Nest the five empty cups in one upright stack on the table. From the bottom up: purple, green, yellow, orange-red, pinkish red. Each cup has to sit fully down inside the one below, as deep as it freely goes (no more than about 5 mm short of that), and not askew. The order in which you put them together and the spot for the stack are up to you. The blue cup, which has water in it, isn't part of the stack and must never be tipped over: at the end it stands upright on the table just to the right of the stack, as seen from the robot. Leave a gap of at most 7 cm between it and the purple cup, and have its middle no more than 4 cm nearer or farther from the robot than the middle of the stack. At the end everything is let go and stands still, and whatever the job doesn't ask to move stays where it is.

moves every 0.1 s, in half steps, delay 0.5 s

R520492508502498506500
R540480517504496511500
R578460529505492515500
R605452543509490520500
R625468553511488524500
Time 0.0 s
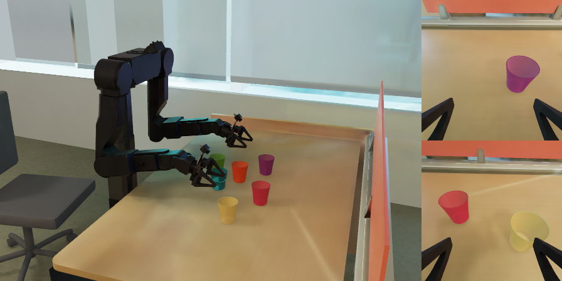C520 R509675628588535468466498406099e394674659 L546677735586537466464498407099e437674788

R629490558512488528500
R612530547511488530500
R595554534511488530500
R559566515509492524500e562474478
R536560511508496516500e533482480
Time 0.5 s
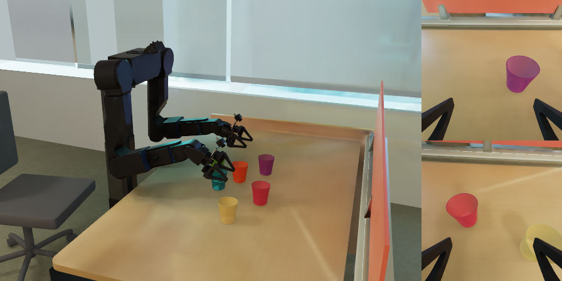C520 R523670632582551473470497405099e410673656 L546677735586537466464498407099e437674788

R514538510501496510500
R505518496
R504498494
R504496494
R502496495
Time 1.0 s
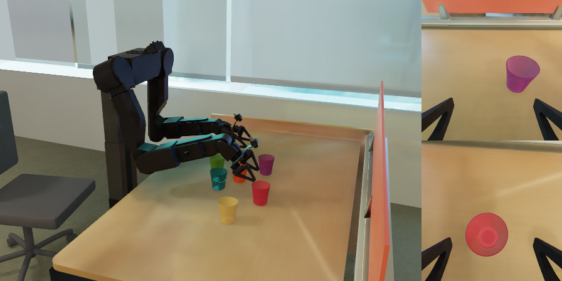C520 R545675639571568484477500403099e436667653 L546677735586537466464498407099e437674788

R502498495
R503498497
hold
hold
hold
hold
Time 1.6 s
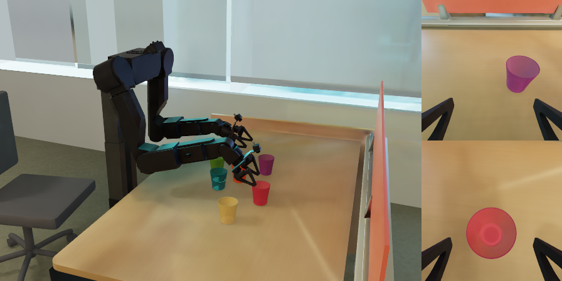C520 R546680640569571484478500402099e437666652 L546677735586537466464498407099e437674788

R510518499
R522534496
R525546498
R523548500
R515530505
R504514511
R502500512
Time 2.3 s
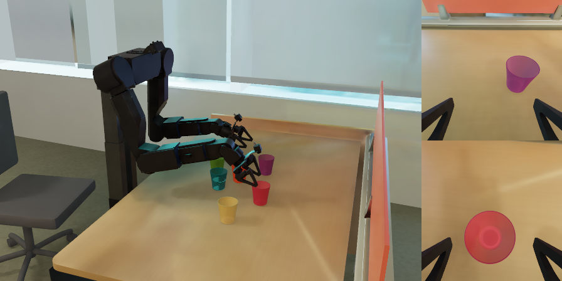C520 R548681639570570484478500402099e438666652 L546677735586537466464498407099e437674788

R504498511
R504498511
R502498512
R503498509
R503498509
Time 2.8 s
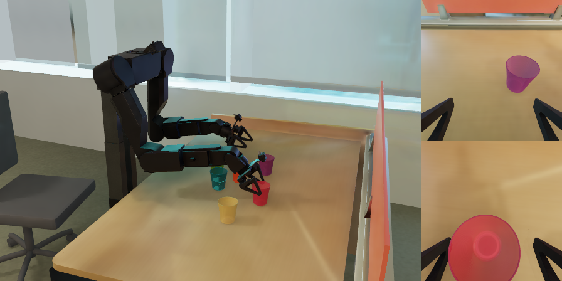C520 R551688637568571484478499403099e441664651 L546677735586537466464498407099e437674788

R503498509
R503498508
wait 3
R500498500500500500466
R500498500500500500466
R500498500500500500480
R500500500500500500492
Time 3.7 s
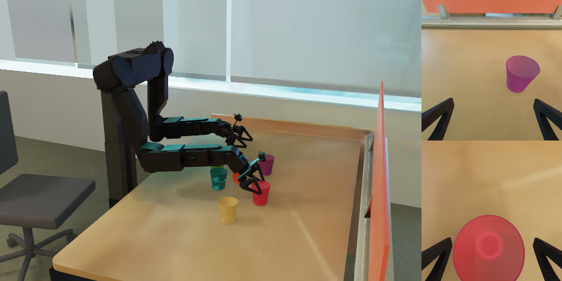C520 R551688639568571484478500402099e441665651 L546677735586537466464498407099e437674788

R500500500500500500492
R500500500500500500492
R499480503500494500490
R496462508500490500490
R491432522499484496490
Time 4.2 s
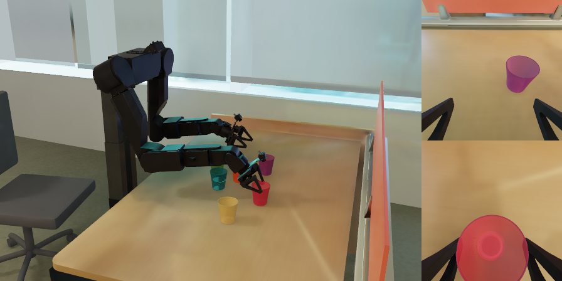C520 R551688639568571484478500402073e441665651 L546677735586537466464498407099e437674788

R486412539498480494490
R477412559497476492490
R466426576498472494490e482506492
R459440593498470494490e482508496
R455452595495470498490
R453462595497472499490
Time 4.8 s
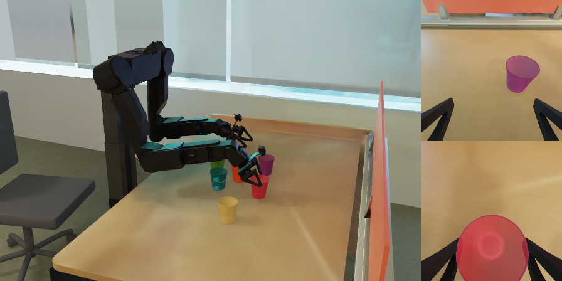C520 R550681645568573493488501401073e441665651 L546677735586537466464498407099e437674788

R459466604499472496490
R461484605501474497490
R464496600503474497490e490504501
R470504566502484499490e491500486
R477508536496492499490
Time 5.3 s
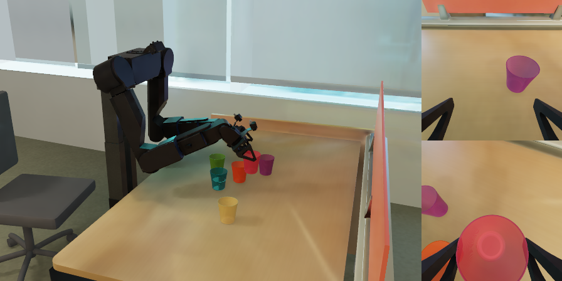C520 R543665668569572510514500401073e439665652 L546677735586537466464498407099e437674788

R485510501
R489510493
R494506489
R496504489
R496506489
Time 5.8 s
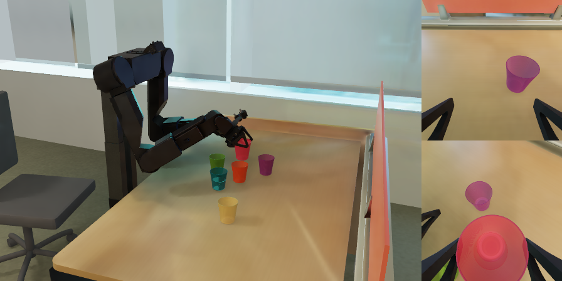C520 R536661692567570525534501406073e439667656 L546677735586537466464498407099e437674788

R497506492
R499502496
hold
hold
R497518497
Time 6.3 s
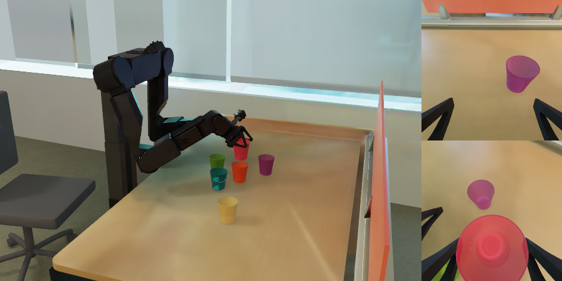C520 R534662692567570524534501406073e438667656 L546677735586537466464498407099e437674788

R493536498
R489562500
R492574501
R493582498498500507490e479504482
R492584496498500507490e481502481
R494572496498498507490
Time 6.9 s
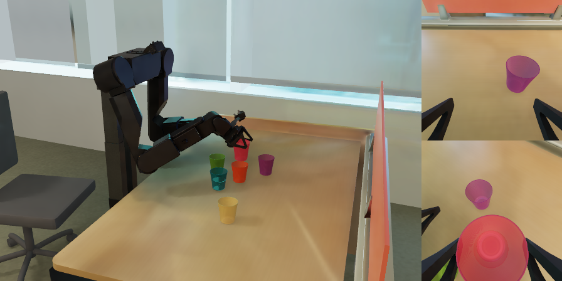C520 R534663691568569524533500406073e436667655 L546677735586537466464498407099e437674788

R494562500501500508490
R498536501
R500522500
R502512499499500503525
R502512499499500503525
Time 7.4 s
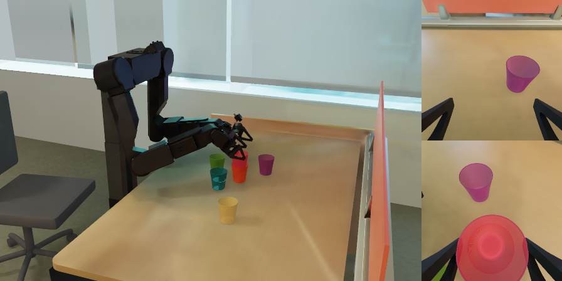C520 R533677691569569523533499406073e431669652 L546677735586537466464498407099e437674788

R500510500499500503517
R500510500
R500508500
R502504499
hold
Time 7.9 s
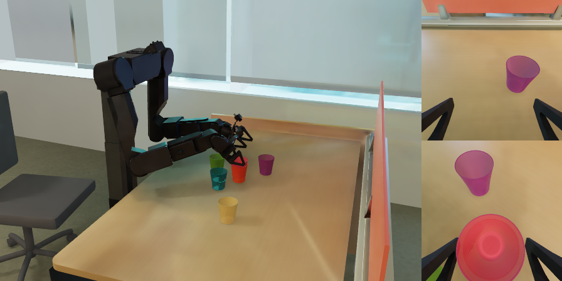C520 R532682691568570524533500406087e429669652 L546677735586537466464498407099e437674788

R503510501
R505520502
R505524502
R505524502
R503512503
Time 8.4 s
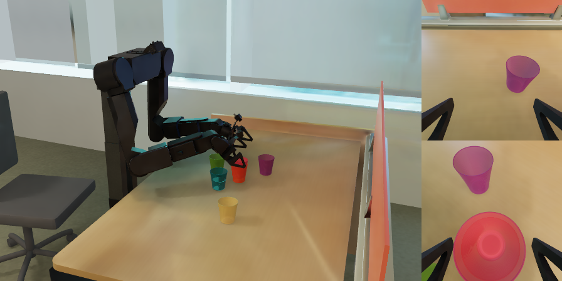C520 R532683691567570523533500406096e429669652 L546677735586537466464498407099e437674788

R501504502
R501498504
R501496504
R501496504
R501496504
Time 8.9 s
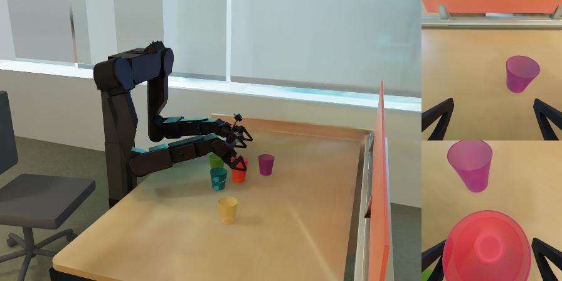C520 R533687691567570523533499406096e429669652 L546677735586537466464498407099e437674788

R501496504
hold
R501498502502500499469
R500498500502500499469
R500498500502500499482
R500498500500500500492
R500498500500500500492
R500498500502500499492
R501476496500504500490
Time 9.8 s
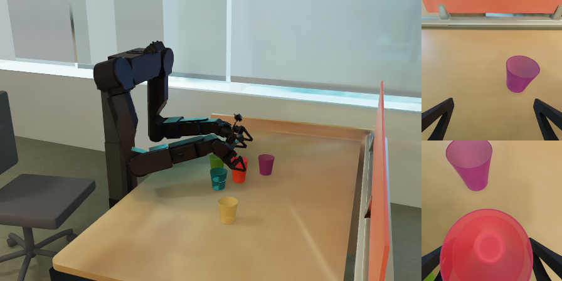C520 R533688691567571523533499406078e429669652 L546677735586537466464498407099e437674788

R501454496500506500490
R499410479501512497490
R499380467502516495490
R500366441504518488490
R498372416502518487490
R487412386501520491490
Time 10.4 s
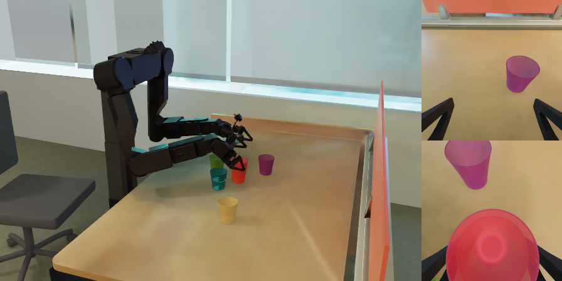C520 R533687690566572522532499405073e429669652 L546677735586537466464498407099e437674788

R479448359498522494490
R473480346497524497490e458478413
R473488353497522497490e453476415
R472492351496520499490
R473492354499522498490
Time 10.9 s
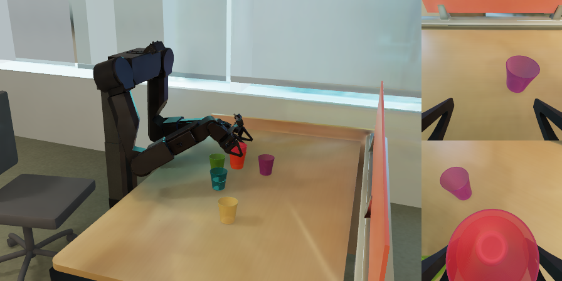C520 R530665677568572514518502402073e430668649 L546677735586537466464498407099e437674788

R473500353498522501490
R472510351499522503490
R472520357497522503490
R471526372499520504490e462472452
R476526409500512506490e469476462
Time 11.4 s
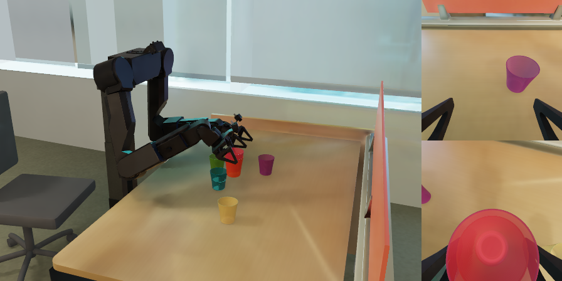C520 R524659642571570501500501400073e421663632 L546677735586537466464498407099e437674788

R480522433498508507490
R490514467
R494510483
R495504491
R495504491
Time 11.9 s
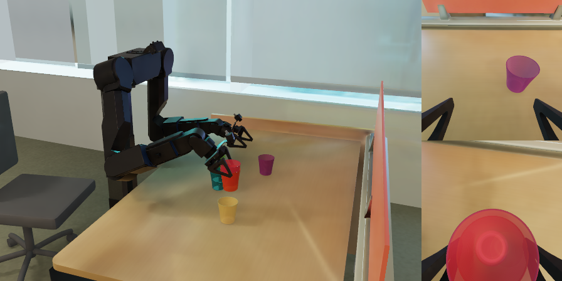C520 R519660611571569489485500401073e413657621 L546677735586537466464498407099e437674788

R495504491
R495504491
R495504491
R498504494
hold
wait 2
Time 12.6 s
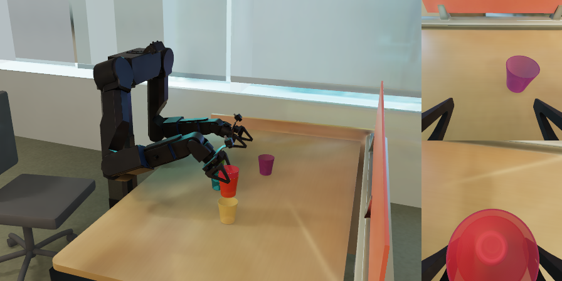C520 R518662605570570487483500402073e411656618 L546677735586537466464498407099e437674788

hold
R499516504
R498534511
R495560515
R498572518
R502576523
R506574528
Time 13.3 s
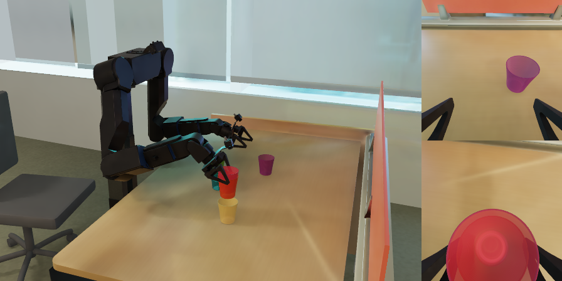C520 R518662604570570487482500402073e410656618 L546677735586537466464498407099e437674788

R503564527
R502552523
R504530518
R505514515
R507506513502498499525
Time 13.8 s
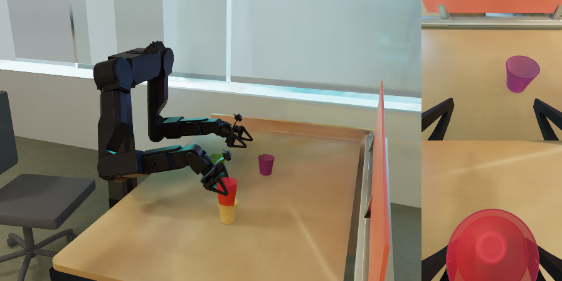C520 R517675604570570486481498402073e407658620 L546677735586537466464498407099e437674788

R507504514502498499525
R507504513502500499517
R507502513
R507502514
R506502511
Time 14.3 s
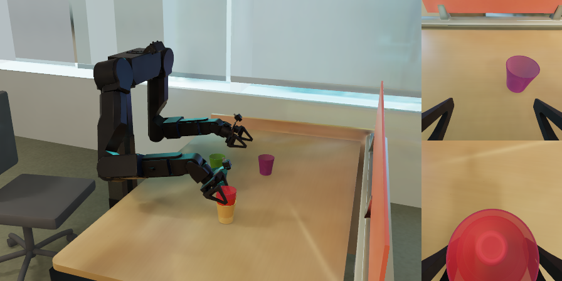C520 R516682605569571486481499402076e406659622 L546677735586537466464498407099e437674788

R504502505
R501510497
R499522492
R498528488
R495528487
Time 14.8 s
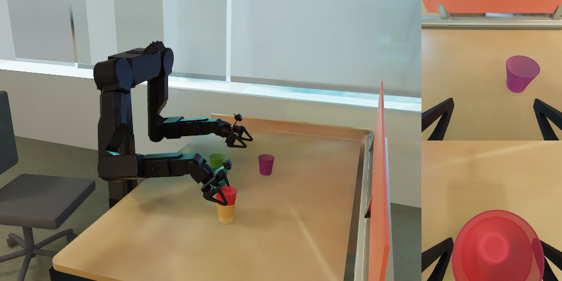C520 R517683607570570487482500402096e406659623 L546677735586537466464498407099e437674788

R495518491
R495508493
R497502497
R497502497
R497502497
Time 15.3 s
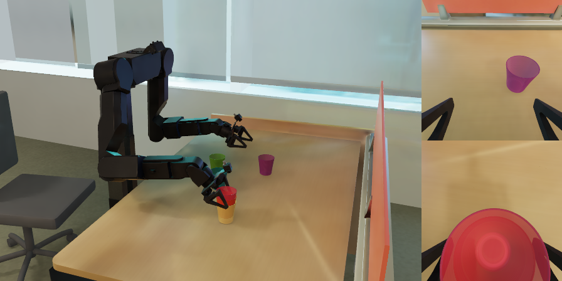C520 R517686605570570487482500402096e406660623 L546677735586537466464498407099e437674788

R497502497
R497502497
R497502497
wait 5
L483490493503506503500
L467482486505510507500
L441458477507520508500
L419448469511526513500
L402448465515530512500
L391452456513532512500
L383472453512534515500
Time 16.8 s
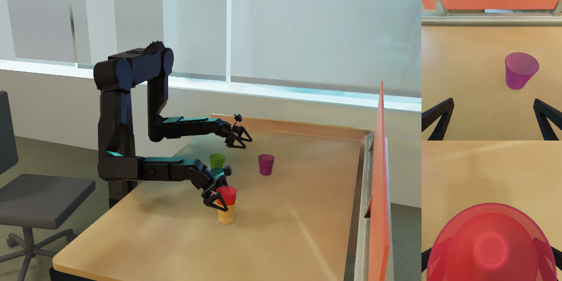C520 R517688605570570487482500402096e406660623 L544677735585541466463498407099e437673788

L383482453512534515500
L412514457512530515500
L443534454508526512500
L477546470510516509500
L498550482507510508500
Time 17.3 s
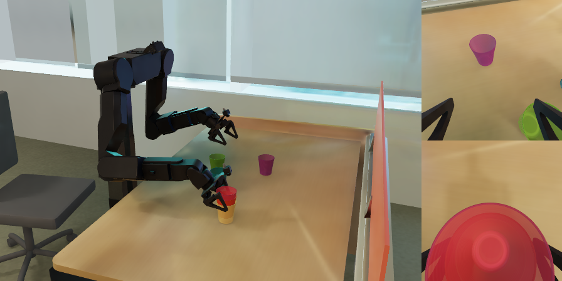C520 R517688605570570487482500402096e406659623 L522671726566559454442501418099e433672793

L506532494504504505500
L506514500
L502506499
L502504499
L502504499
